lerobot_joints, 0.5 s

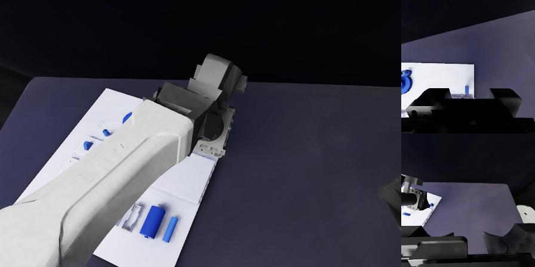R joints 1 72 72 -43 0 0, 332 -245 233, 74 2 -68, 2 -100 0, 73. L joints -27 133 116 -43 -4 -8, 480 17 62, 47 -15 -87, -30 -95 0, 26. Camera 225 9 538, 53 5 -85, 5 -100 -3
{"right_j1.pos": 1.0, "right_j2.pos": 72.0, "right_j3.pos": 72.1, "right_j4.pos": -42.7, "right_j5.pos": -0.1, "right_j6.pos": -0.4, "right_grip.pos": 99, "left_j1.pos": -26.8, "left_j2.pos": 133.3, "left_j3.pos": 116.0, "left_j4.pos": -43.4, "left_j5.pos": -4.3, "left_j6.pos": -8.0, "left_grip.pos": 35}

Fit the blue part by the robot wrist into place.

{"right_j1.pos": 1.0, "right_j2.pos": 72.0, "right_j3.pos": 72.1, "right_j4.pos": -42.7, "right_j5.pos": -0.1, "right_j6.pos": -0.4, "right_grip.pos": 99, "left_j1.pos": -26.5, "left_j2.pos": 133.5, "left_j3.pos": 116.2, "left_j4.pos": -43.2, "left_j5.pos": -4.6, "left_j6.pos": -8.4, "left_grip.pos": 35}
